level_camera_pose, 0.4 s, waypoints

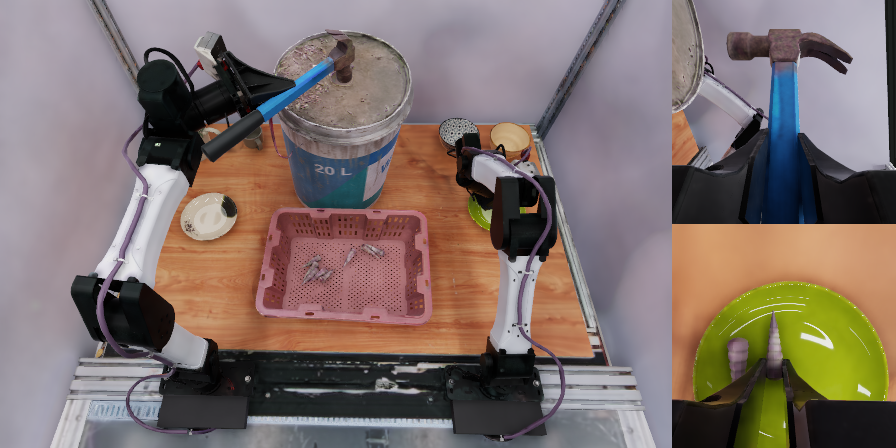R 413 945 626, 76 63 12, 16 0 -99, 14. L -90 478 547, 87 -10 48, 0 -98 -21, 25. Camera 968, -2 86 51, 100 2 0
R603736406576563512516500401014 L478620387587490548500402479025

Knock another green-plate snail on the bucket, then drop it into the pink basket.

R603728407575564517516507402000 L478620387587490548500402479000
